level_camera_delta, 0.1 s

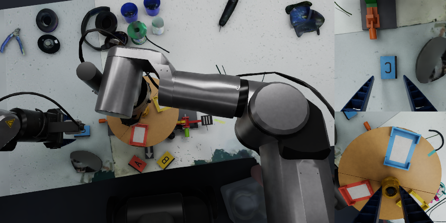R -74 684 123, 2 100 -1, 34 0 94, 32. L -329 807 69, 33 94 2, 6 1 -100, 57. Camera 859, 0 99 17, 100 0 0

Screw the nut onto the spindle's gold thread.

R500500500500536500488 L500500500500500500499
